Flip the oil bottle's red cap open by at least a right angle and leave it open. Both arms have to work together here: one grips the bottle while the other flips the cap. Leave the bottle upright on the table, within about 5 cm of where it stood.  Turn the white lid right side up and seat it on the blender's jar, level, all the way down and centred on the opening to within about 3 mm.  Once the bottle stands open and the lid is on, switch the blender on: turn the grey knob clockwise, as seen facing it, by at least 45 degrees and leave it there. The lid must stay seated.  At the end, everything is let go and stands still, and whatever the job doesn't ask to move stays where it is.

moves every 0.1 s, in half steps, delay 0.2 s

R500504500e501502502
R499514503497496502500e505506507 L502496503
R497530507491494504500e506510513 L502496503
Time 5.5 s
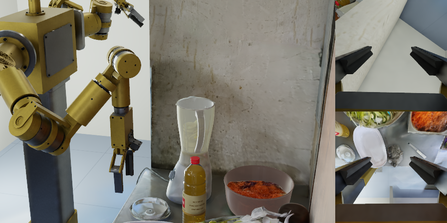C520 R471679575501600499480499402091e430627547 L475613835573565481490538592092e365598879

R496544512487490506500e511516519
R495556513486486507500e513524525
R491564516481482508500e513528530
R488572518477478509500e515530536
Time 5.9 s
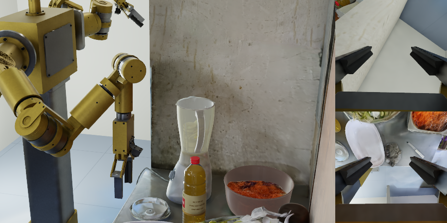C520 R470686576498600491484491402091e431630550 L475613835573565481490538592092e365598879

R489576520476474507500e514534541
R490576521475470505500e513538544
R491576523472466505500e512538550
R495574528472460502500e512536553
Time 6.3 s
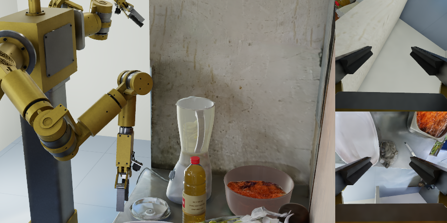C520 R468703579495595470503470405091e434637558 L475613835573565481490538592092e365598879

R500568536472454498500e510536554
R507562542472450495500e509536559
R512556553474446494500e507534560
R517548564477444491500e506532562
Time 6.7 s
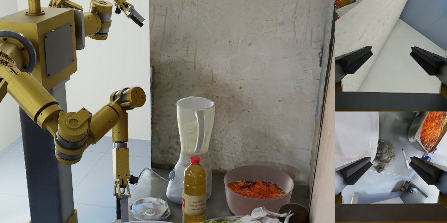C520 R469718584510586450530450419091e436644569 L475613835573565481490538592092e365598879

R523540579480440489500e506530562
R524532592483438485500e504526563
R523524608484436484500e503524561
R518518621490434485500e500522560
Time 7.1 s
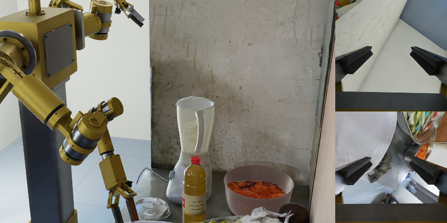C520 R474726595536576446551436443091e437650580 L475613835573565481490538592092e365598879

R511512633494436485500e500518556
R500504638496438483500e501516558
R489498643499438484500e500512556
R480494640501442484500e499510552
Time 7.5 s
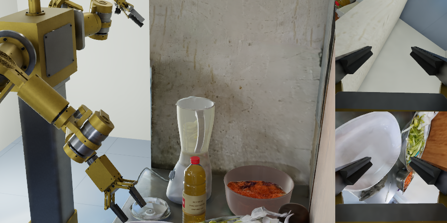C520 R478729620567566465561425476091e438654592 L475613835573565481490538592092e365598879

R473490635501446484500e498508547
R467486625503450486500e497506546
R460486612505458489500e497504538
R461486595504464492500e498504533
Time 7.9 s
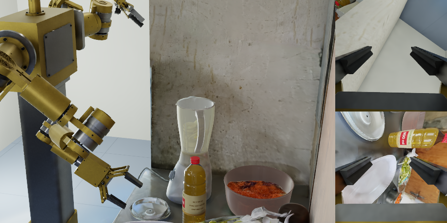C520 R474727651584555500555417502091e437656602 L475613835573565481490538592092e365598879

R464488575503470493500e498502526
R474490554501478494500e499500520
R482494534501488497500e499500513
R491496516e499500506
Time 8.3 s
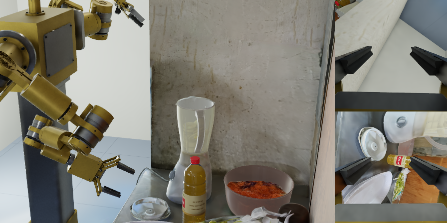C520 R467725666584550519549414512091e437656608 L475613835573565481490538592092e365598879

R496498505
R498498504
R498498504
R498498504
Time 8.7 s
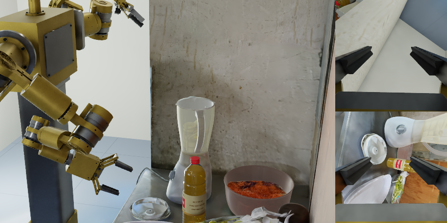C520 R466724668584550521548413513091e437657609 L475613835573565481490538592092e365598879

R498498504
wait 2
R499512503500498500484
R501524502500496500484
R502528499500498500489
R502528499
R500530500500498500500
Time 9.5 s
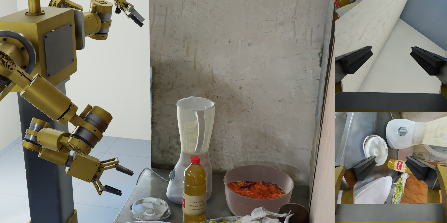C520 R466728669584550523548413514074e436658608 L475613835573565481490538592092e365598879

R500528500
R501516497
R499518498500498500484
R500526500500496500484e493510483
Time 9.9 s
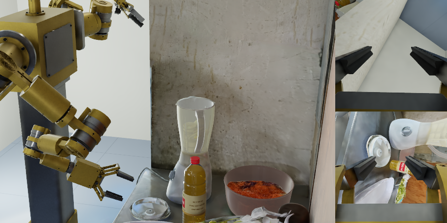C520 R467733669583550523548413514074e435659607 L475613835573565481490538592092e365598879

R501528497500498500490
R501528494500498500500
R502526499
R502524499
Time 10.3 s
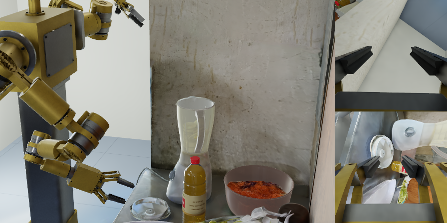C520 R467738669583550526547413515057e433661605 L475613835573565481490538592092e365598879

R500520500500498500500
R499518498500498500484
R501516497500498500484
R500514500501498502491
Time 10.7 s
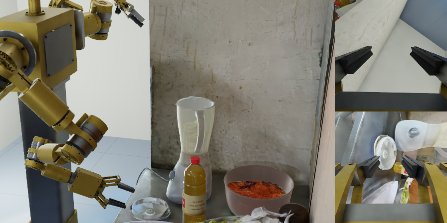C520 R467742670583550527547413515054e432662605 L475613835573565481490538592092e365598879

R500514500
R502512499
R499512498
R499510498
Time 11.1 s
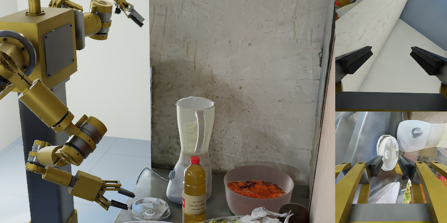C520 R467745670582550528547413516040e431663604 L475613835573565481490538592092e365598879

R500508500
R500508500
R498508501500498500500
R500506500
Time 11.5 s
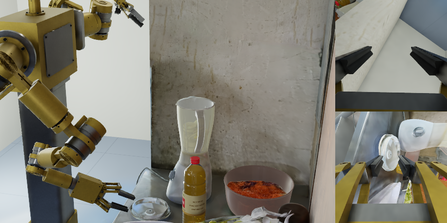C520 R467748669582550528547413516040e431664604 L475613835573565481490538592092e365598879

R502506499
R500506500
R500504500
R500504500
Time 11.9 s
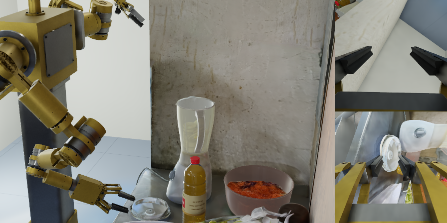C520 R467749670582550529547413516040e430664604 L475613835573565481490538592092e365598879

R500506500
R499506498
R499504498
R500504500
